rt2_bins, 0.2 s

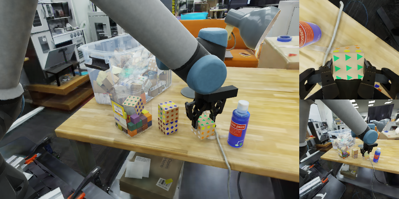R 523 -307 73, 0 1 -100, -77 64 1, 52. Camera 4 -464 458, 71 52 -48, 56 -82 -6

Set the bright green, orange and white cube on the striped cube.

0 126 140 158 127 128 139 219
